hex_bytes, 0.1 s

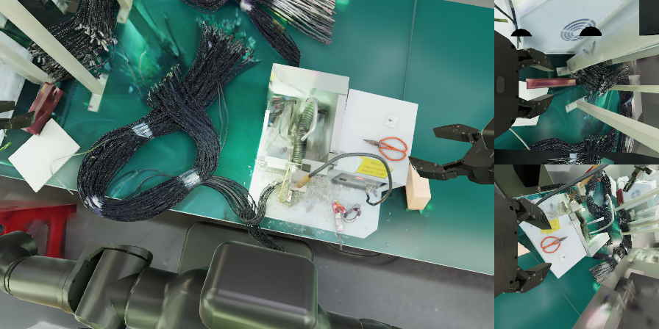R 415 737 193, -43 80 42, 70 0 72, 90. L -663 893 342, 26 79 56, 90 1 -43, 66. Camera 992, 0 98 20, 100 0 0

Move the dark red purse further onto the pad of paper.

8008008008008008002B57FC7FE80380080080062B
